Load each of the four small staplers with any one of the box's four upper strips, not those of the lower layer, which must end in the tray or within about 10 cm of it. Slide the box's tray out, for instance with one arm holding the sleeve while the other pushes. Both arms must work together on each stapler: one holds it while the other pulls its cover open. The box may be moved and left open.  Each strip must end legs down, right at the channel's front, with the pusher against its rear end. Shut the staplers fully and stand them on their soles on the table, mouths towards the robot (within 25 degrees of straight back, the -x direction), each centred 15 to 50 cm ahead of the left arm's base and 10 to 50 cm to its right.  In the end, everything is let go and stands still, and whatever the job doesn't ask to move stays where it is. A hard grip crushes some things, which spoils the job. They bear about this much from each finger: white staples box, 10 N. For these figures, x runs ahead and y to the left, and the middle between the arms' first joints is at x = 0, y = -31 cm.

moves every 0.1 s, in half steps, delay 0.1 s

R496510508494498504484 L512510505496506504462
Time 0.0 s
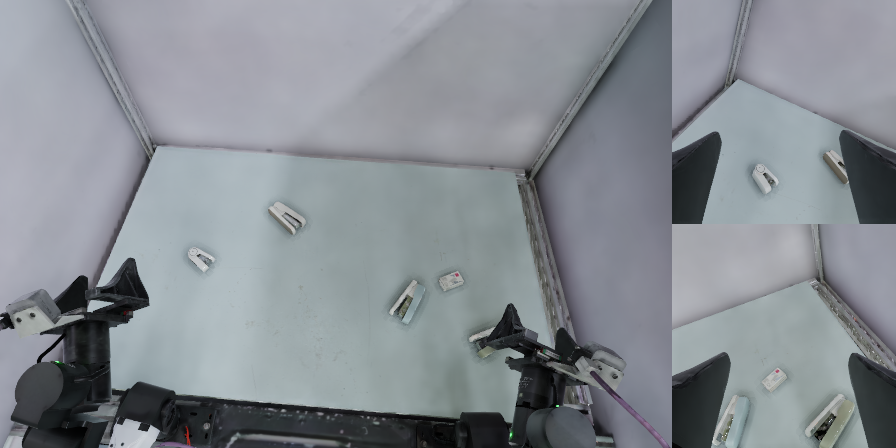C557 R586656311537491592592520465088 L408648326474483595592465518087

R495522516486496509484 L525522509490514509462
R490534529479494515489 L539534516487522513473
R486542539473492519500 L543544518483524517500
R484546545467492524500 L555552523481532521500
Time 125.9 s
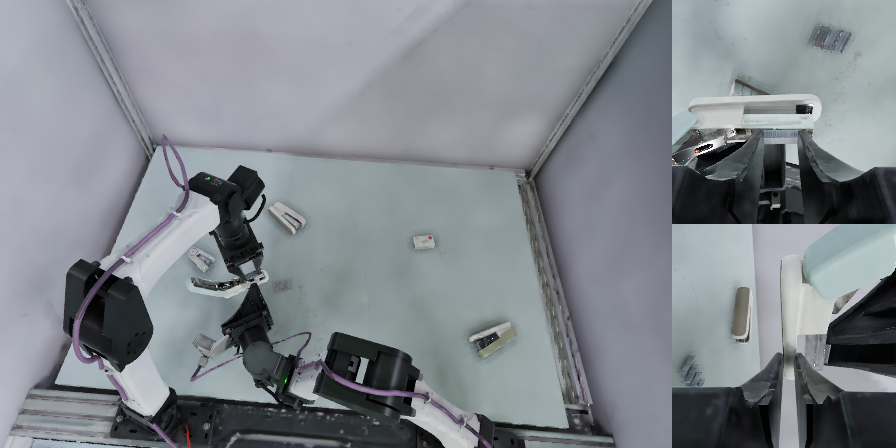C557 R457706345453501588499400501009 L456701350501600506588497547024

L502506498
L502504500
hold
hold
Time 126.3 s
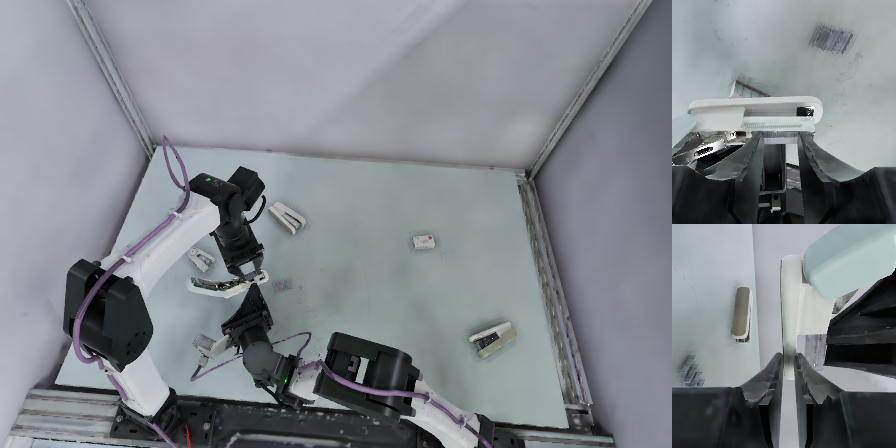C557 R457706345453501588499400501009 L456702349501600506588497547024

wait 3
L502500500498500500514
L502500500498500500508
L502500500498500500507
hold
hold
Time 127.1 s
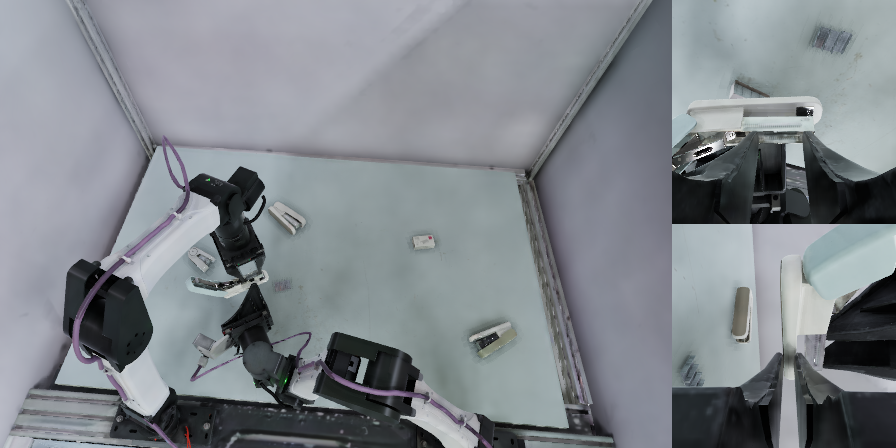C557 R457706345453501588499400501009 L456702349501600506588497547032

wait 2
L500488496496500500500
L495476488494500502500
L497466490
L498464492
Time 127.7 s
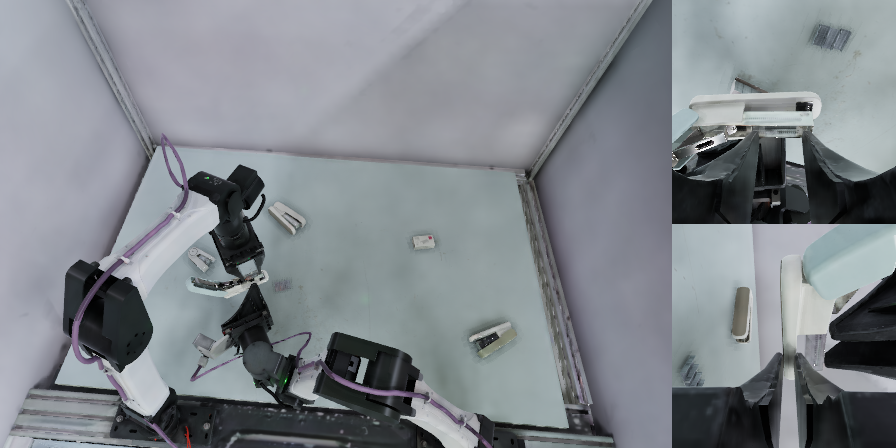C557 R457706345453501588499400501009 L456700349501600506588497547031

L498470494
L498478494496502502500
L497482490494502502524
L495480488492502502524
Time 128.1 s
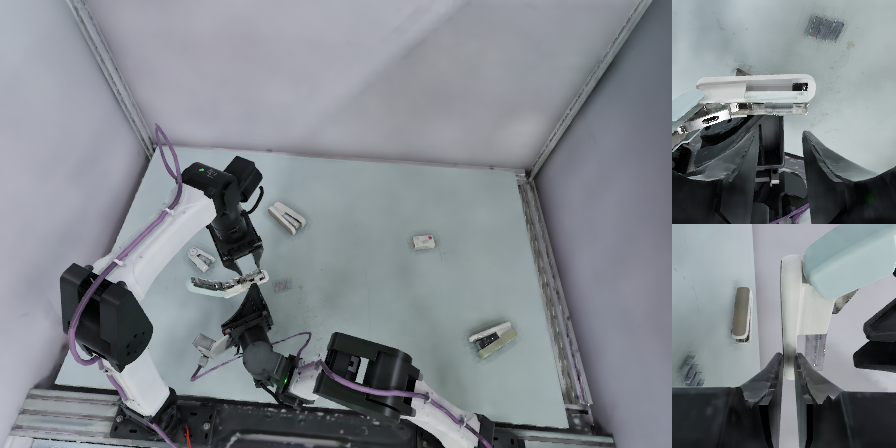C557 R457706345453501588499400501009 L456694349501600506588496547034

L495470488492502502518
L495464488492502502500
L495462488492504502500
L495462486492504504500
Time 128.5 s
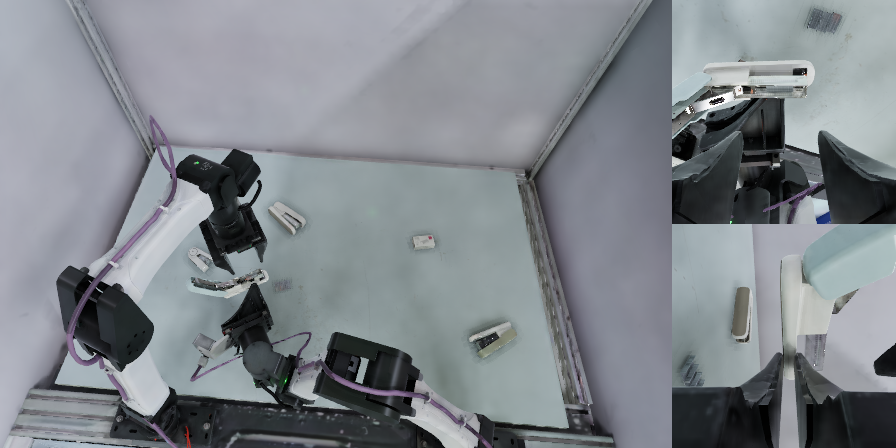C557 R457706345453501588499400501009 L456689349501600506588496547055

L496456492496510500500
L498450496502514498500
L492442496512526495500
L486434495520534493500
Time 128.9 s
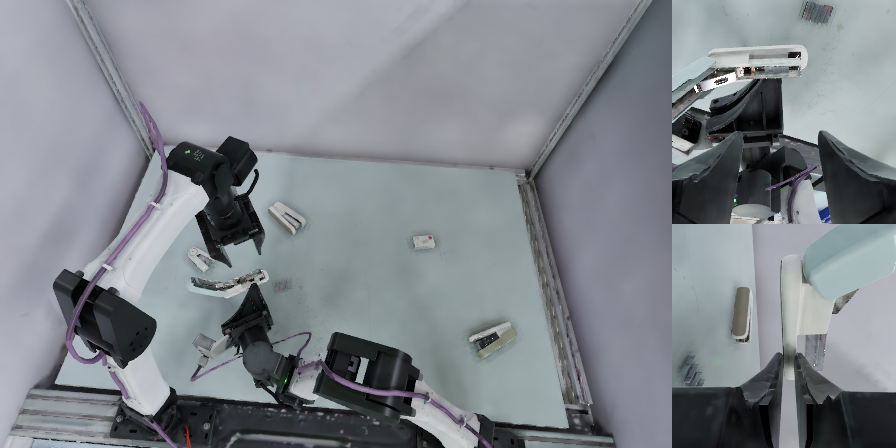C557 R457706345453501588499400501009 L456681349503600509590494544055

L477442489520544493500
L471442484522552493500
L467448480520558495500
L461460482518560499500
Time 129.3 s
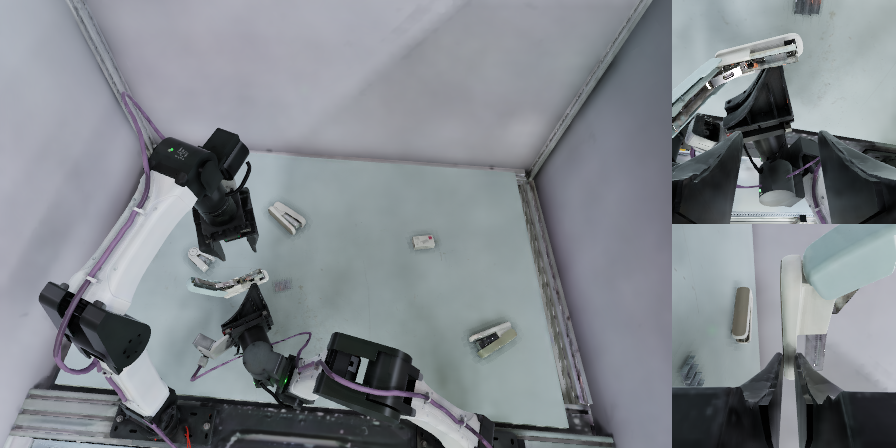C557 R457706345453501588499400501009 L455674348507599515596489525055

L461472484514562501500
L461480486512562503500
L461484484512562503500
L461486482512562503500
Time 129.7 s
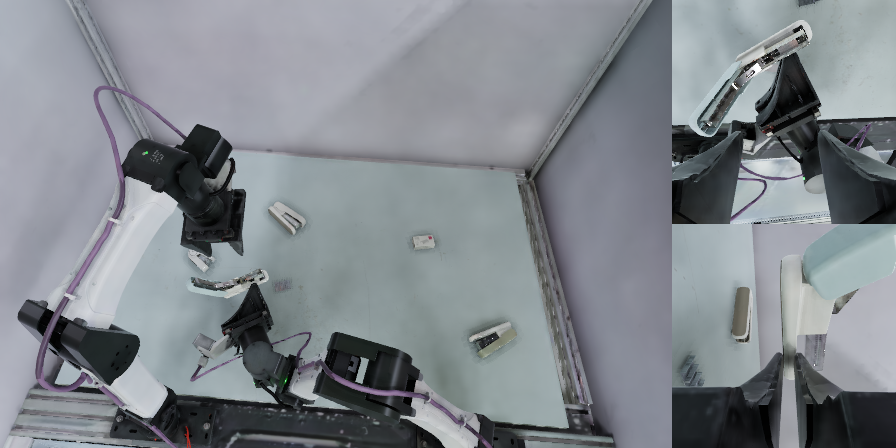C557 R457706345453501588499400501009 L450669346512597520599488497055

L461488480512562503500
L463488480514562505500
L465492482512562505500
L465494482512564505500
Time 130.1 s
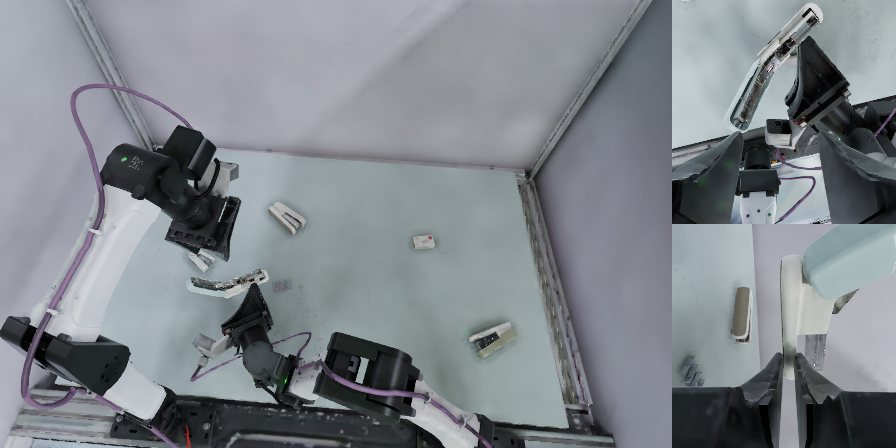C557 R457706345453501588499400501009 L446667343516596522595492469055

L465502484510564505500
L463510482508564508500
L465522482504564508500
L467530484500564508500
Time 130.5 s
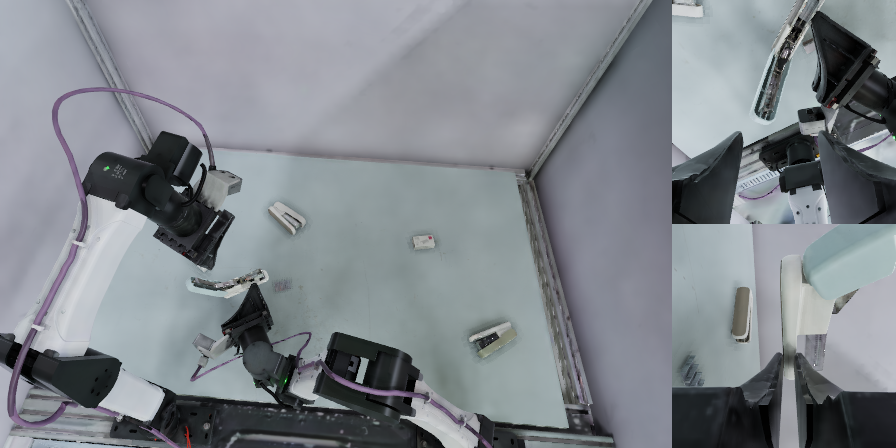C557 R457706345453501588499400501009 L441666340518596521583497444055

L469544490498564506500
L472556496496566504500
L476554499502554502500
L484546507510544497500
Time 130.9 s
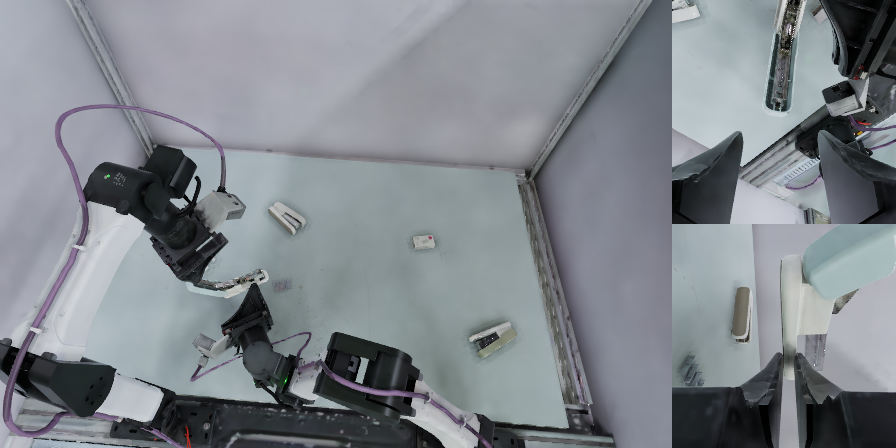C557 R457706345453501588499400501009 L436673337518598512564498423055

L490534507514532495500
L492526506514524493500
L494522506512518493500
L494524506508512494500
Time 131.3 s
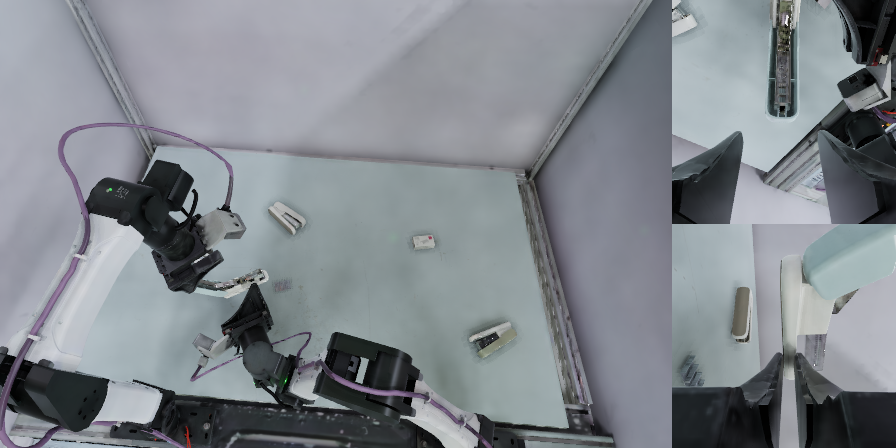C557 R457706345453501588499400501009 L433679336519598511551500414055

L503526510506508494500
L509528512506506494500
L513530513504506494500
L515528511504506494500
